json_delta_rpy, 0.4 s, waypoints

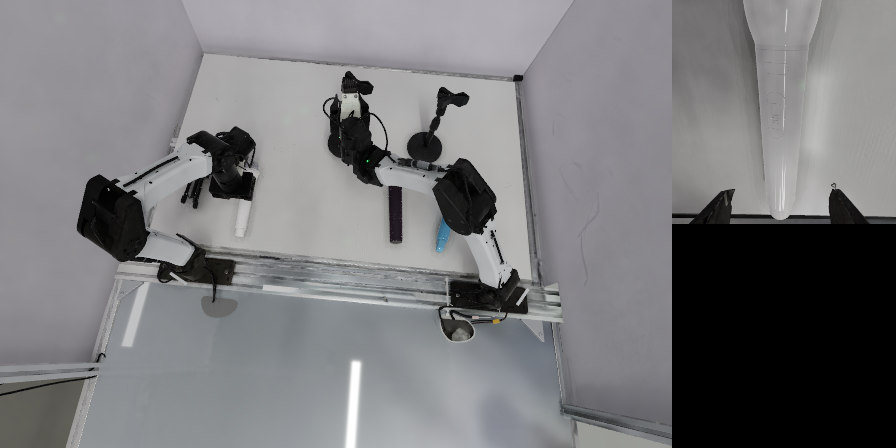R 461 29 209, 99 14 -5, -14 99 -3, 56. L 201 303 86, 2 1 -100, 0 -100 -1, 60. Camera -195 9 986, 35 2 -94, 9 -100 1

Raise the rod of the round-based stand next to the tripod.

{"right": {"grip": 0.15}, "left": {"position": {"x": 0.5, "y": -0.3, "z": 0.5}, "rotation": {"roll": -0.1, "pitch": -0.1, "yaw": -0.1}, "grip": 0.63}}
